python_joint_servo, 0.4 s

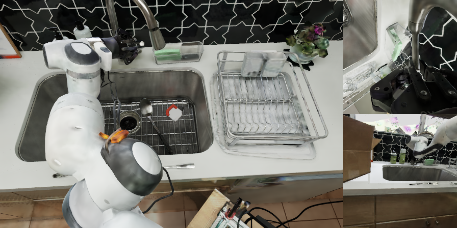R joints 8 56 -46 -65 -35 117 138, 687 -450 144, -17 -91 -37, 71 -38 60, 18. Camera 154 -13 741, 33 -40 -86, -76 -65 1
arm.servo_j([0.142, 0.975, -0.796, -1.134, -0.615, 2.046, 2.407])
arm.gripper.move(0.018)

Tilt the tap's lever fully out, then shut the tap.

arm.servo_j([0.121, 0.805, -0.772, -1.354, -0.594, 2.309, 2.344])
arm.gripper.move(0.000)
